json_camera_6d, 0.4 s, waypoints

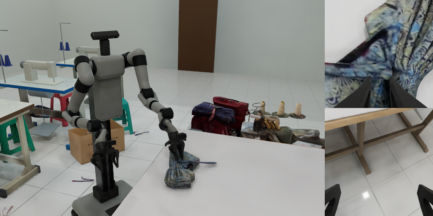R -264 295 1443, 42 82 -38, -73 5 -68, 89. L 89 253 1479, 25 92 -31, -92 13 -37, 21. Base. Camera 922, 0 -94 -34
{"right": {"position": [-0.264, 0.295, 1.443], "rotation": [0.542, -0.566, -0.622, -0.728, 0.054, -0.684], "gripper": 0.089}, "left": {"position": [0.089, 0.253, 1.479], "rotation": [0.302, -0.382, -0.874, -0.919, 0.126, -0.373], "gripper": 0.021}, "base": [0.000, 0.000, 0.000]}

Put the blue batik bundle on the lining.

{"right": {"position": [-0.264, 0.295, 1.441], "rotation": [0.543, -0.562, -0.624, -0.729, 0.054, -0.683], "gripper": 0.089}, "left": {"position": [0.089, 0.245, 1.478], "rotation": [0.305, -0.393, -0.868, -0.918, 0.122, -0.378], "gripper": 0.038}, "base": [0.000, 0.000, 0.000]}
